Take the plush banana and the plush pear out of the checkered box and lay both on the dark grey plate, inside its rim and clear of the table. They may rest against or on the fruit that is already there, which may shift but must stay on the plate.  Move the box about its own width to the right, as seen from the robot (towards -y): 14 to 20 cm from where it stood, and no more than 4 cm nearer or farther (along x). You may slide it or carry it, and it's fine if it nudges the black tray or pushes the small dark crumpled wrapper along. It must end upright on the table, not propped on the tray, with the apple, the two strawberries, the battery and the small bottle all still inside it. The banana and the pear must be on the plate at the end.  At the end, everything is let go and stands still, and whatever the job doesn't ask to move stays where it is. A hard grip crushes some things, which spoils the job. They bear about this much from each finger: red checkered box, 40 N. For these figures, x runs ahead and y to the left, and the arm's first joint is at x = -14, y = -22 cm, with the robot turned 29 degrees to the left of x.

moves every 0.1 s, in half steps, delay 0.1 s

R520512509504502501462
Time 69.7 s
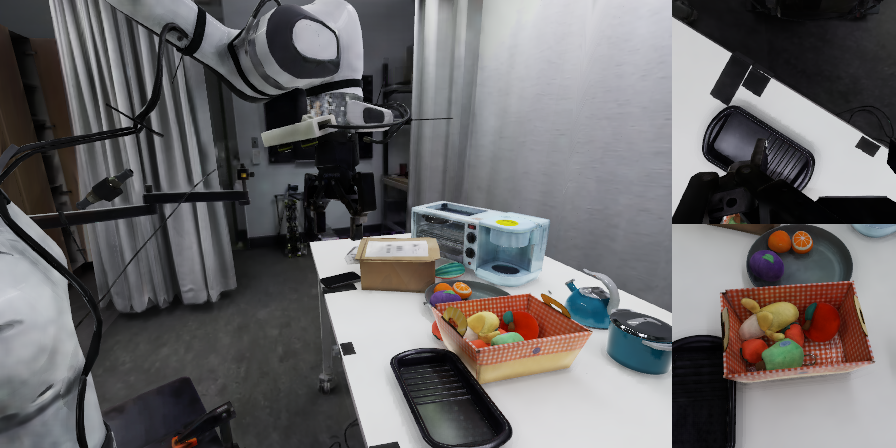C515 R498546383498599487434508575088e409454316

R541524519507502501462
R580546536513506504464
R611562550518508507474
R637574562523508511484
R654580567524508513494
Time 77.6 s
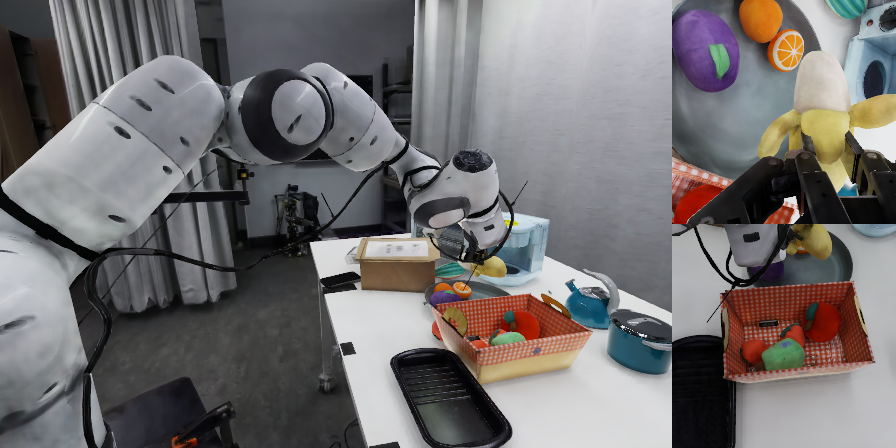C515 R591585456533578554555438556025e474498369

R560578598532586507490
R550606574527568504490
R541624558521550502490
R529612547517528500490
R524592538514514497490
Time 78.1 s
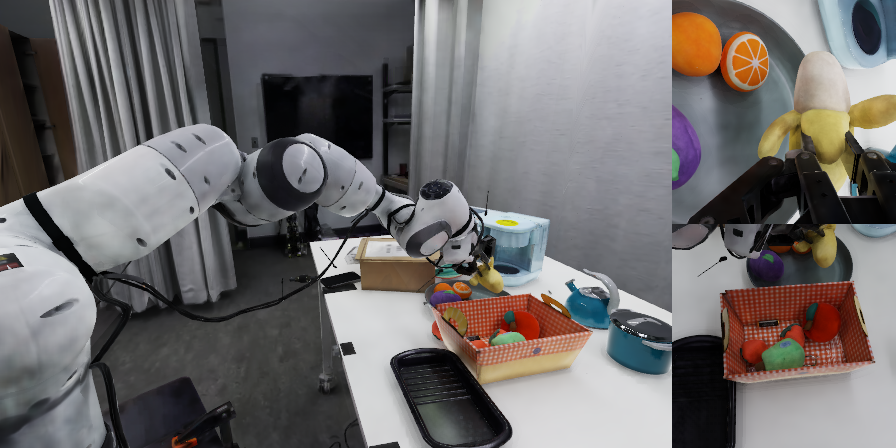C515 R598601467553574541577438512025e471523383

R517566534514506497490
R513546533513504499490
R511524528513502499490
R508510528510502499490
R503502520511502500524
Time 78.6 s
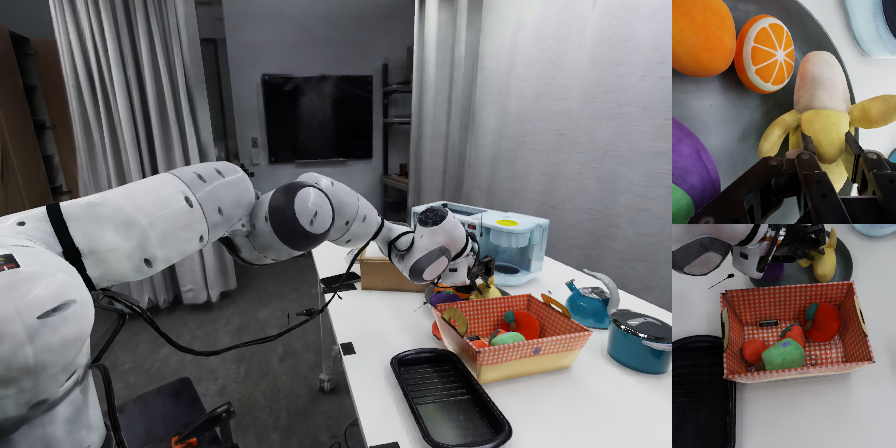C515 R600614469555573540577437509025e473538383

R496498510510502501524
R496500510510502501523
R493502510508502503516
R491500511508502503506
R491498514508500503500
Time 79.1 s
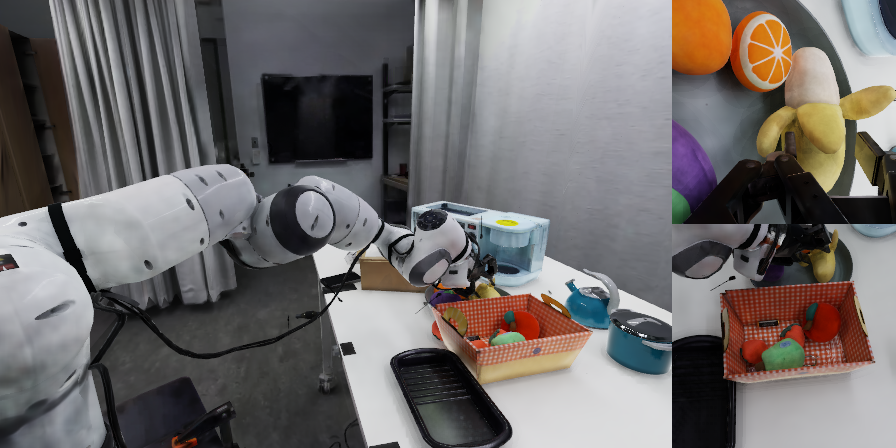C515 R601614469557572540576435508049e473539382

R490498515507500504500
R490498515508500506500
R493496513507500504500
R497496508
hold
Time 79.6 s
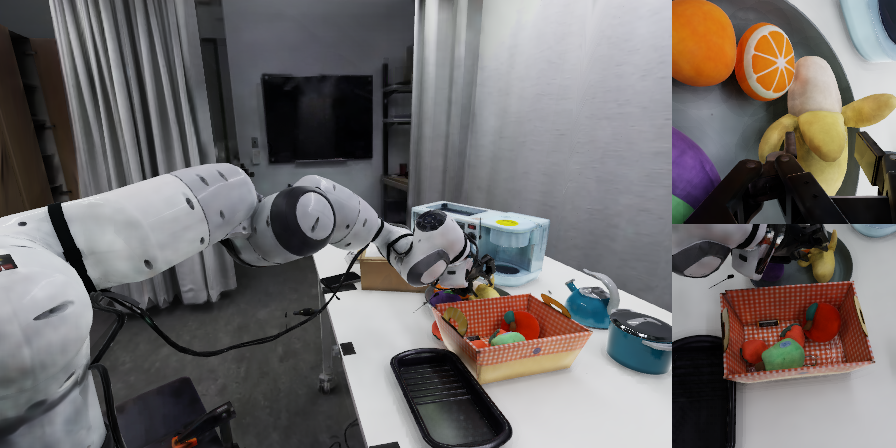C515 R599614470556571542577436506048e473539382

hold
hold
hold
hold
R487484490
R475466480
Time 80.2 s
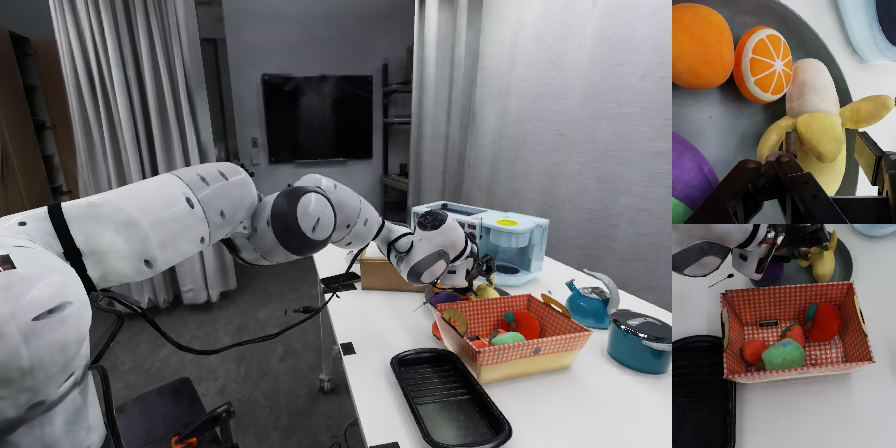C515 R600613470556571543577436505048e473537382

R461430466493508513500
R449398454487516527500
R452396412480526542535
R461406367477534554535
R471440320471542559533
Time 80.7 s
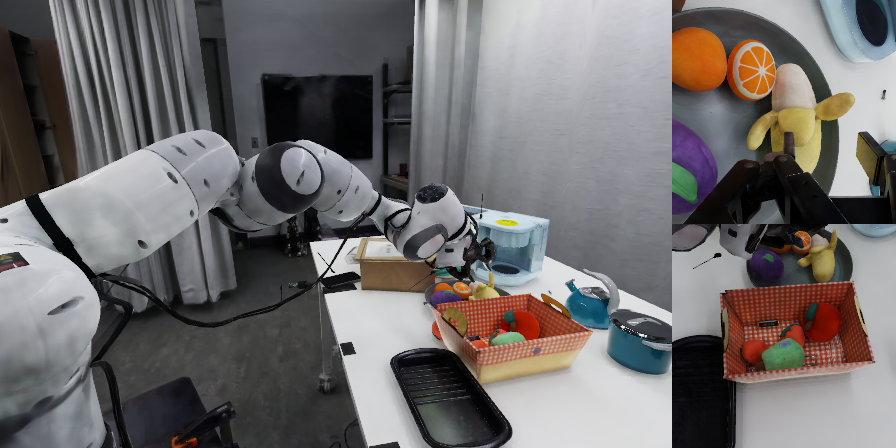C515 R596600467551577538583444504055e470522384

R477468292469544562524
R472494289470546561514
R467508296471544559505
R461518310473544555500
R460520320473542552500
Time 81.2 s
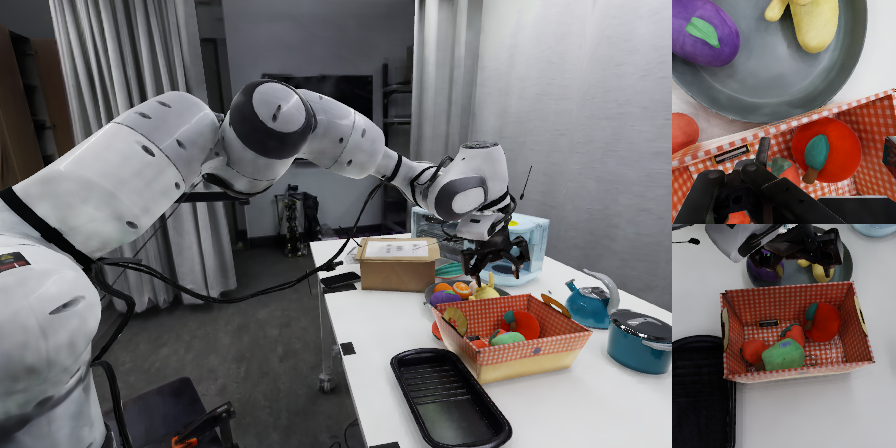C515 R592595433523596516597478490083e470505378

R466516351474536542500
R474510380477530534500
R485500425483522520500
R495494458487516510500
R500494477487512504500
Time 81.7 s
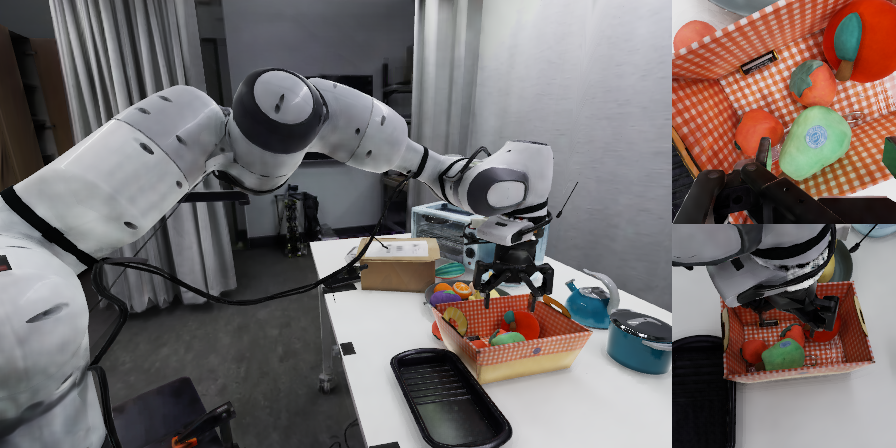C515 R587598411501600505597500477083e475504372

R502494482487510501500
R504494482489508500500
R504496482489508500500
R504498484492508500500
R506498489494506500500
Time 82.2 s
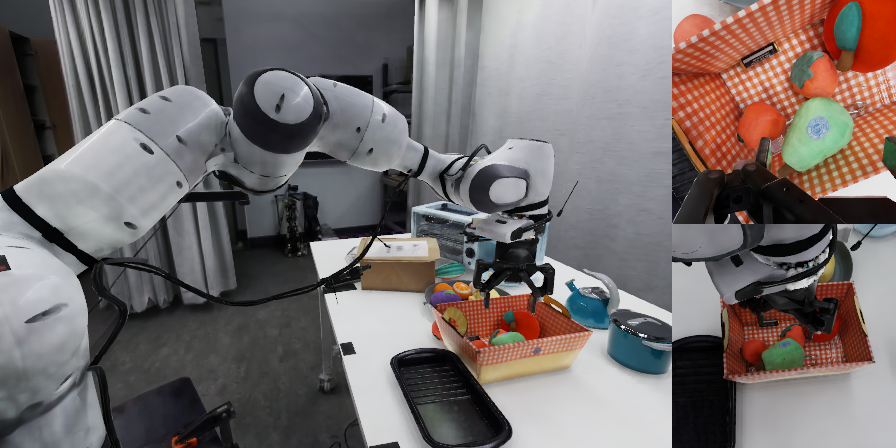C515 R586597410500600502597501474083e475504372

R506502494
R506504497
R503504500
R503504500
hold
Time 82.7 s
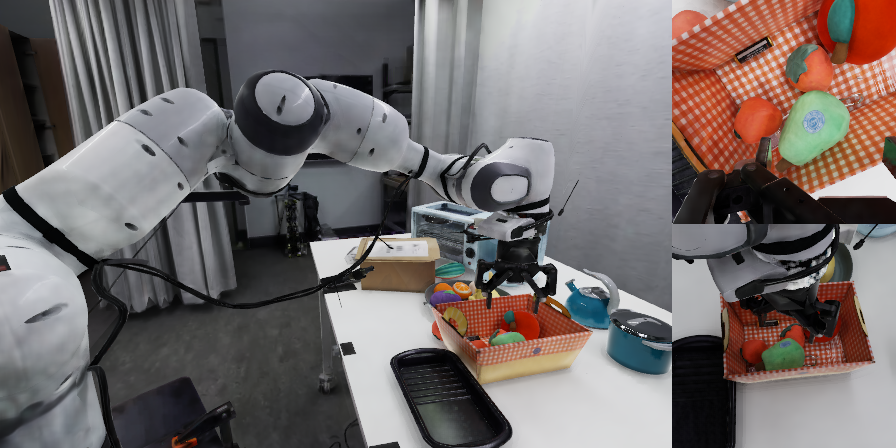C515 R587597408500600500596500472083e475505372

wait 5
R503522494500496500500
R506544489
R509570486500494500500
R510588487501492499500
R513588496503492497500
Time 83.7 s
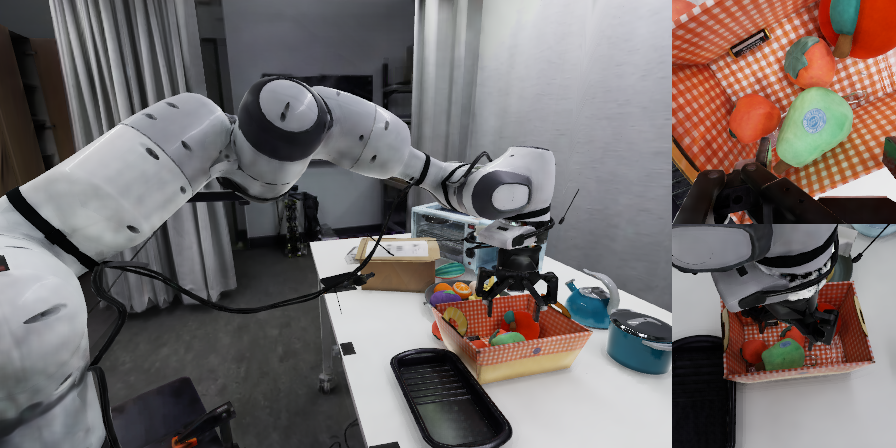C515 R587601407499600498596501472083e476506372

R511582503506494497500
R508566509506494497500
R510552513507496496500
R511544514507496496500
R511540514509496497500
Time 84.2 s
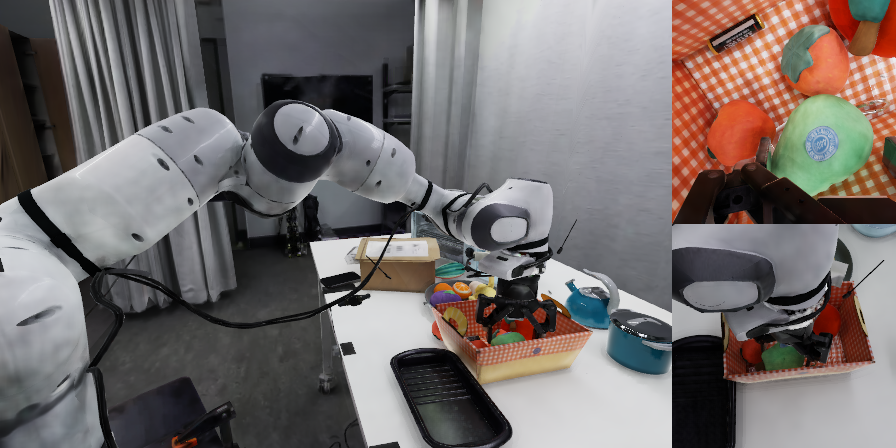C515 R587616405499600496596500474083e478513373

R511530511509496497500
R511518511509496497500
R506506509507496496460
R499498504506496497460
R499498504506496497460
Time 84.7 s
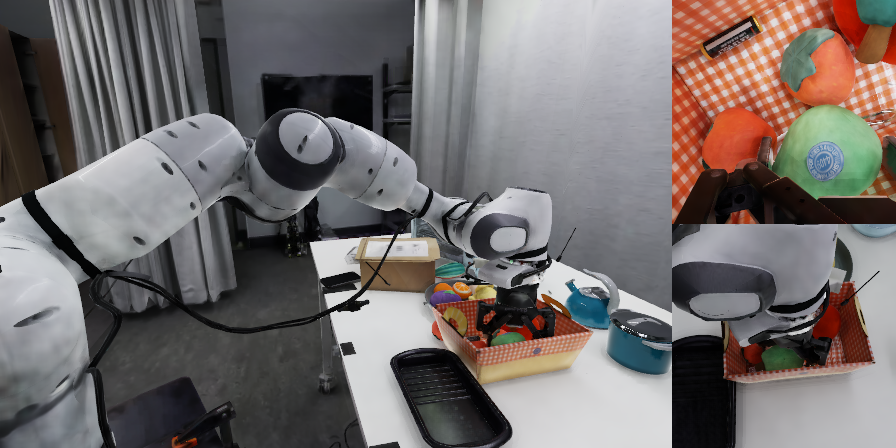C515 R587620405499600497597500474076e479515373

R499498504506496497460
R499498504506496497460
R499498504506496497460
R499498504506496497460
R496498504506498497490
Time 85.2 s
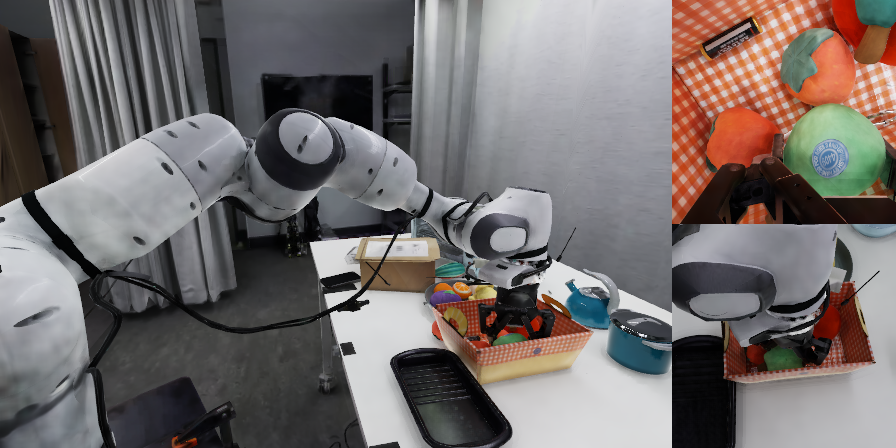C515 R587620405499600497597500475065e479515373

R494498503
R491498503
R491498503
R493500501
R494500500
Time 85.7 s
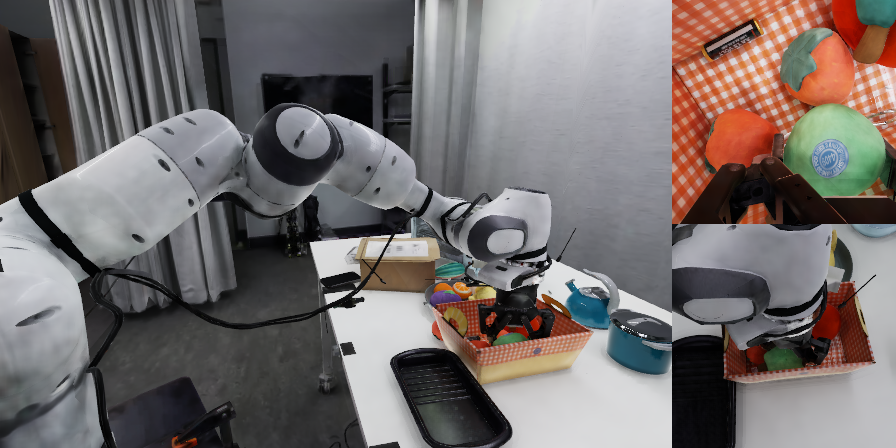C515 R587620405501600500597499475065e478514373

hold
hold
hold
hold
R500478500
R497454500
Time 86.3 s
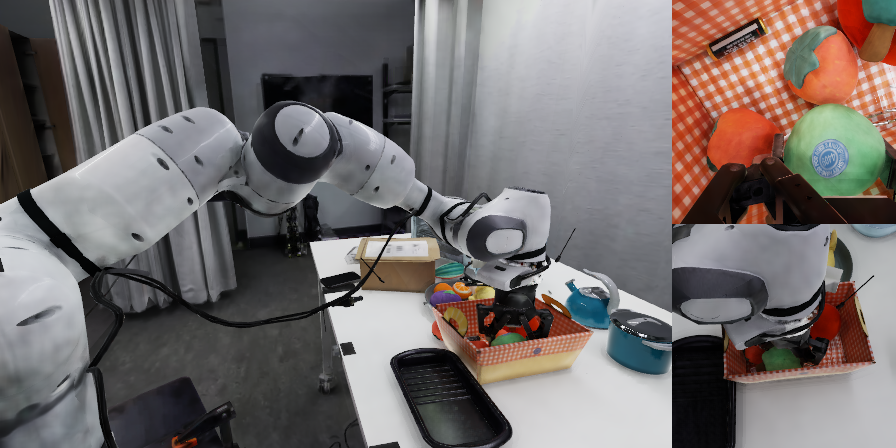C515 R587620405500600500597500475064e478513373

R494416506501496499490
R490382507501492496490
R484358530500482489490
R480348548502474484490
R482386593504460473490
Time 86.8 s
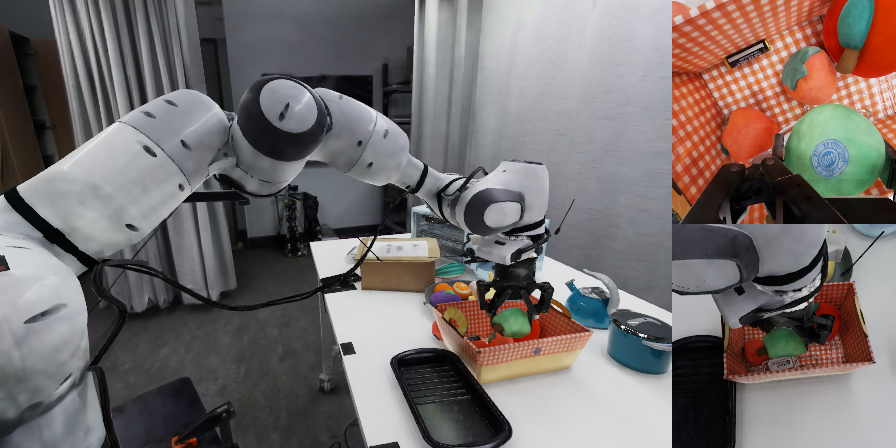C515 R588606409504600503598496479064e475505373

R491430627507448462490
R501474651509442455490
R505502664509440452490
R513512667507440451490
R523514666507440451490
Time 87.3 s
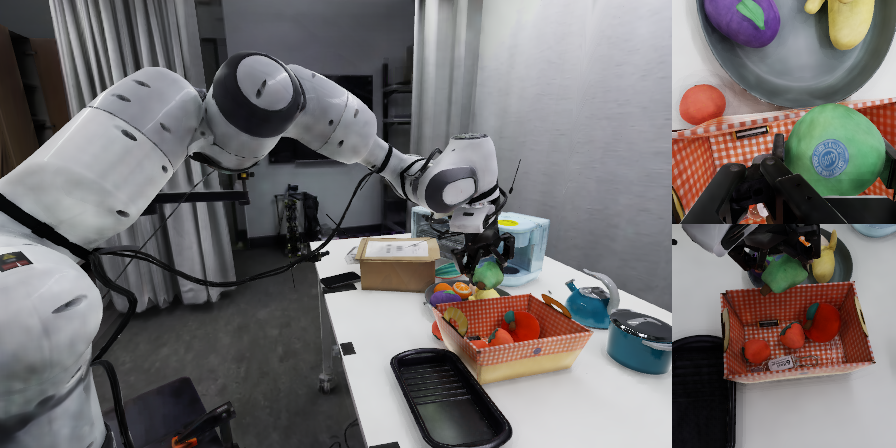C515 R585591438526595518595472511064e466497377

R537554632509442452490
R552592601509444455490
R556624551507460465490
R559640517506474475490
R554620503504486484490
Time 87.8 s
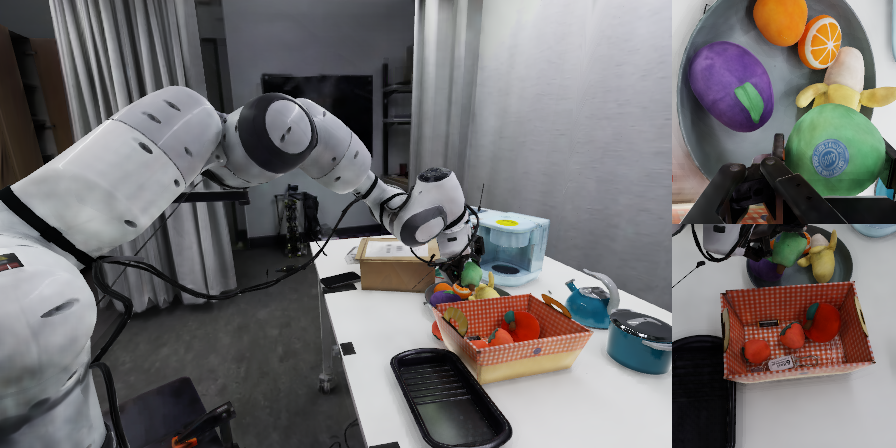C515 R586603459540585534576448539064e468507380

R544596507504492490490
R534568514504496493490
R528552520503498494490
R524534519504500496490
R521522516
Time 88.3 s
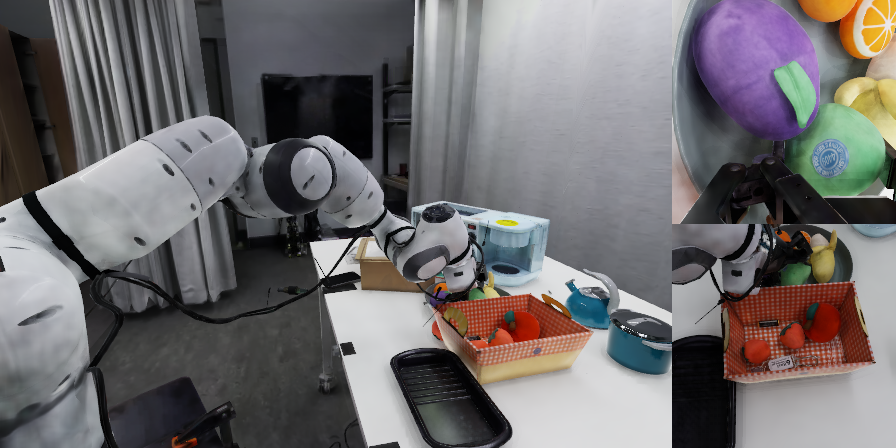C515 R589619458542583536572445542064e474519380

R517514509504500496514
R511510503503500497514
R510508501503500497515
R511508500501500499509
R511508497
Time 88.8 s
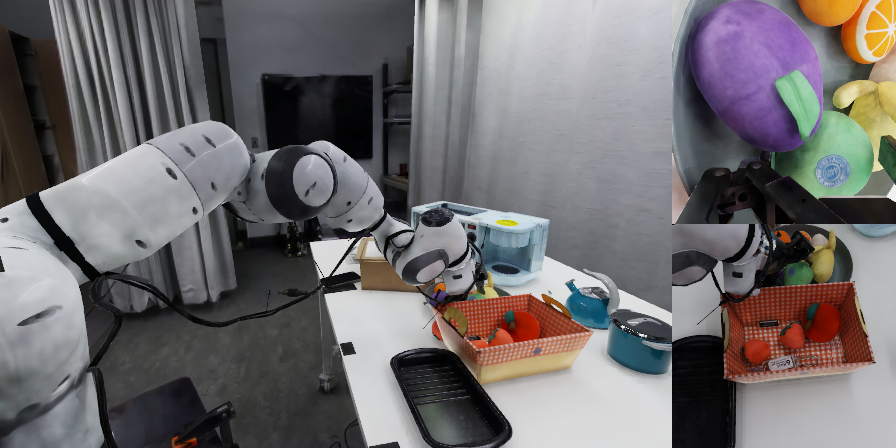C515 R589620459543582537572444542078e474521380

R511510497
R511510497
R511510497
R510508499
R510506501
R508504506
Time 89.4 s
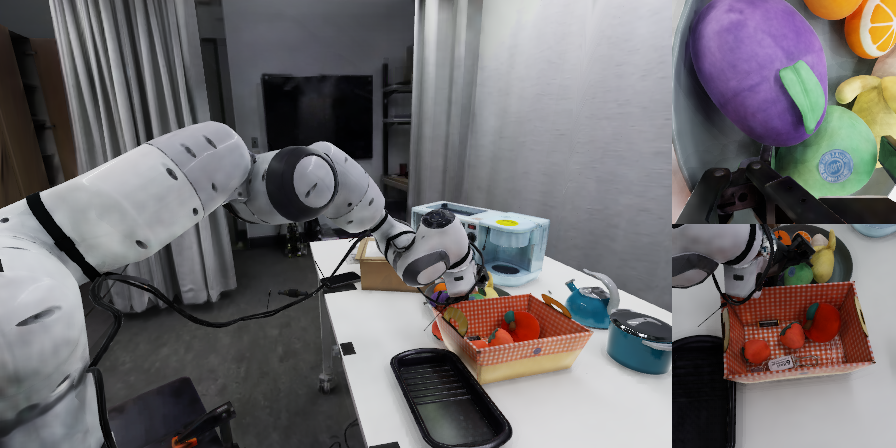C515 R590621458543583537572444542079e474522380

R507500507
R504500507
R501500504
hold
hold
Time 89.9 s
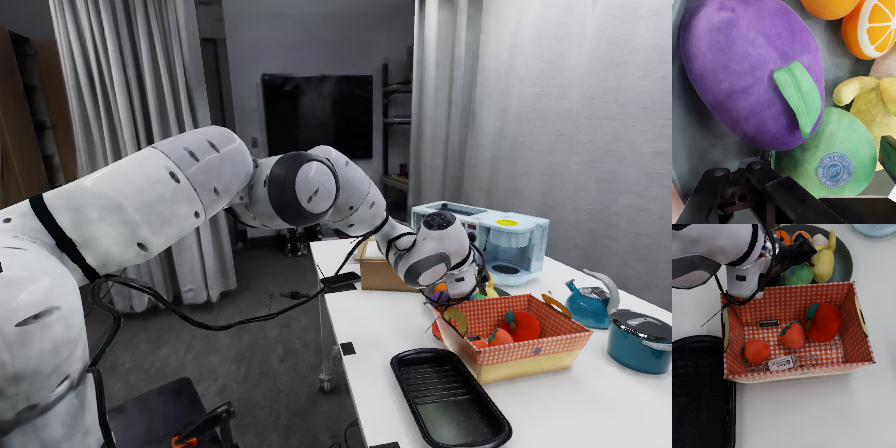C515 R591622459543582538571443542079e475523380

hold
hold
R489480489
R479460481
R469416472496504504500
R456378464493506510500
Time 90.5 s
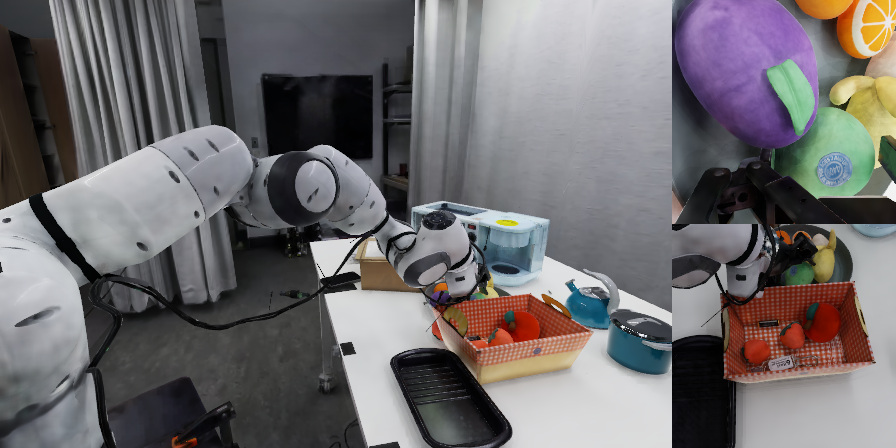C515 R591620459544581538571443541079e474521380

R461356438481514521500
R465354411472524534500
R481388364463534542510
R497424329459540546510
R504470305457542545508
